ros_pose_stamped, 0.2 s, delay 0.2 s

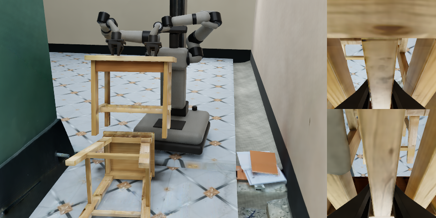R 424 -234 169, 44 8 -89, -14 99 2, 26. L 264 -67 138, 42 7 -91, -16 99 0, 24. Camera 2079 452 510, -91 -23 -34, -24 97 0
right_pose: {position: {x: 0.4238, y: -0.2339, z: 0.1694}, orientation: {x: -0.065, y: 0.971, z: 0.025, w: 0.229}}
right_gripper: {position: 0.0258}
left_pose: {position: {x: 0.2637, y: -0.0666, z: 0.1378}, orientation: {x: -0.077, y: 0.973, z: 0.018, w: 0.217}}
left_gripper: {position: 0.0241}

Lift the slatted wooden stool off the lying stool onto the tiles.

right_pose: {position: {x: 0.4180, y: -0.1834, z: 0.1708}, orientation: {x: -0.065, y: 0.972, z: 0.019, w: 0.227}}
right_gripper: {position: 0.0000}
left_pose: {position: {x: 0.2629, y: -0.0129, z: 0.1383}, orientation: {x: -0.072, y: 0.973, z: 0.016, w: 0.221}}
left_gripper: {position: 0.0000}
